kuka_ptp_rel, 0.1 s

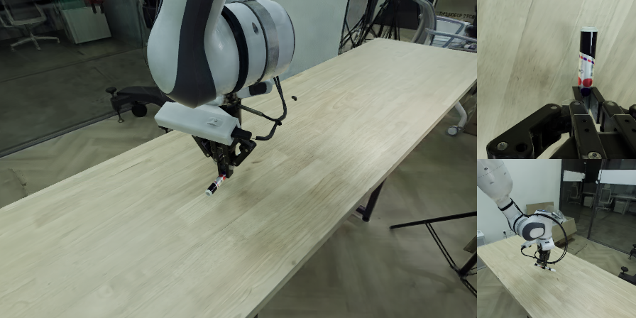R joints 22 46 -15 -108 22 152 64, 614 71 46, 1 0 -100, 95 31 1, 15. Camera 279 338 409, 58 -53 -62, -70 -71 -4

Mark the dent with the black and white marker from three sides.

PTP_REL {A1 0.66, A2 0.98, A3 -0.63, A4 0.74, A5 0.84, A6 -0.25, A7 3.37}
GRIP(0.1)
